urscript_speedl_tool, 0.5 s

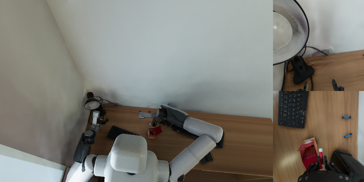R 166 1183 448, -12 99 10, 20 -7 98, 9. L -258 1235 514, 17 58 80, 98 0 -21, 70. Camera 1362, 2 84 54, 100 -3 0

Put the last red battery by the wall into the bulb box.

speedl(in_tool([-0.014, -0.031, -0.012, 0.05, -0.07, -0.10]), a=5) # right
rq_move(255) # right
speedl(in_tool([0.000, 0.000, 0.000, 0.00, 0.00, 0.00]), a=5) # left
rq_move(0) # left
